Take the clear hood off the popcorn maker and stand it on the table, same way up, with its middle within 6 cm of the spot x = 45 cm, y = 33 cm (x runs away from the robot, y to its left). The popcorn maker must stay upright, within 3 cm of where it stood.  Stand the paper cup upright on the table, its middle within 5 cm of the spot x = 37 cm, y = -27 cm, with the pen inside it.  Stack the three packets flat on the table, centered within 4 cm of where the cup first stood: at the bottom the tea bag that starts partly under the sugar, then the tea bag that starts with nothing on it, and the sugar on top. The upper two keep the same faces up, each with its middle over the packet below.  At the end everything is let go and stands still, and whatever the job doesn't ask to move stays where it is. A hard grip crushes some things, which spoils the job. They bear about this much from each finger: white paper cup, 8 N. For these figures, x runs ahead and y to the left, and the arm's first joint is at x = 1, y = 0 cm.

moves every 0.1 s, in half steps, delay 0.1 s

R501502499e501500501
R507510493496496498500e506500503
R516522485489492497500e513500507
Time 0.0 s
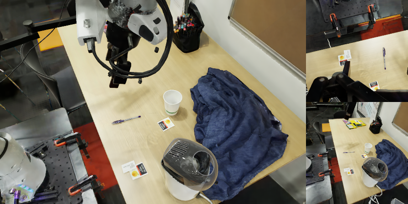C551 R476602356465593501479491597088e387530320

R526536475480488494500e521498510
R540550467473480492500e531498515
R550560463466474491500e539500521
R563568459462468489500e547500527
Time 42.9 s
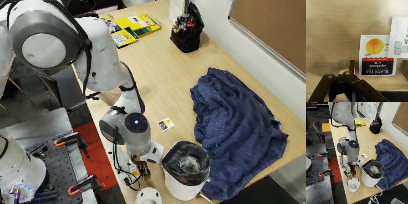C551 R492726343500600499458501591074e449560351

R511514500
R511506500
R511506500503498500471
R511506500503498500471
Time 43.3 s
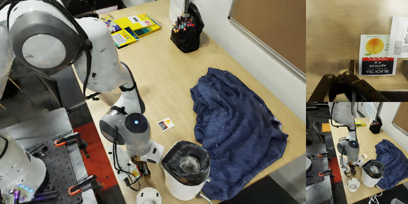C551 R492726343500600499458501591073e449560351

R510506499503498500473
R500500500500500500483
R500500500500500500489
R500500500500500500489
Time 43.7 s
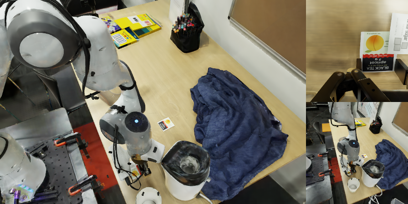C551 R493724343500600499458501591056e448559351

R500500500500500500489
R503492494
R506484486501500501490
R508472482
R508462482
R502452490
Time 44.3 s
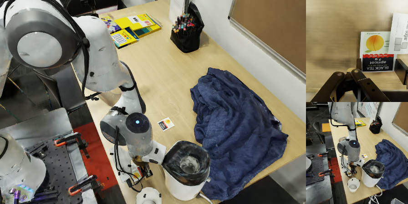C551 R494723340501600498457502590056e448559350

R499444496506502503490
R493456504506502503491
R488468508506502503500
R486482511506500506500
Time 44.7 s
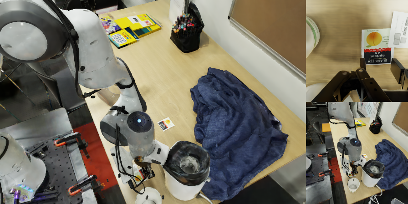C551 R496718338502600498458503591045e444555350

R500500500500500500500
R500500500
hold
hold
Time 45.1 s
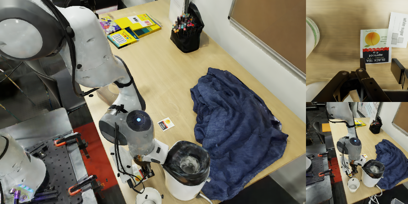C551 R496717338502600498457502590045e443554349

R500510500501496501526
R500518500503492503526
R500520500503490503524
R500526500503488503514
